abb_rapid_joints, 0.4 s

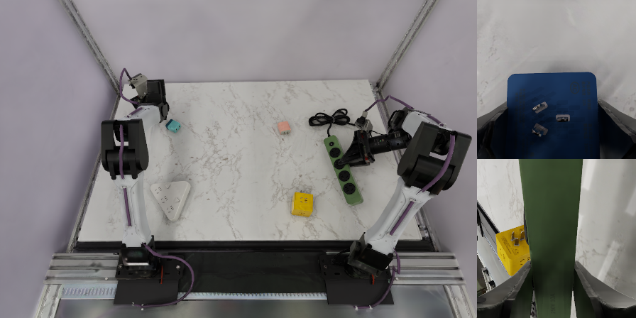R joints -25 125 88 -76 -51 -38, 325 -318 71, 10 82 -57, 11 -57 -81, 32. L joints 1 136 100 -2 -35 -24, 592 403 42, 62 59 -52, 69 -73 -1, 61. Camera -111 15 855, 50 3 -87, 1 -100 -3
T_ROB_R: MoveAbsJ [-25.0,124.7,88.3,-75.9,-51.1,-37.5], vmax, fine, tool0;
T_ROB_R: g_MoveTo 31.7;
T_ROB_L: MoveAbsJ [1.3,136.5,99.7,-2.2,-35.5,-24.5], vmax, fine, tool0;
T_ROB_L: g_MoveTo 61.3;

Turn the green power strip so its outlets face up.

T_ROB_R: MoveAbsJ [-25.4,126.3,88.5,-75.8,-51.7,-38.6], vmax, fine, tool0;
T_ROB_R: g_MoveTo 0.0;
T_ROB_L: g_MoveTo 21.0;
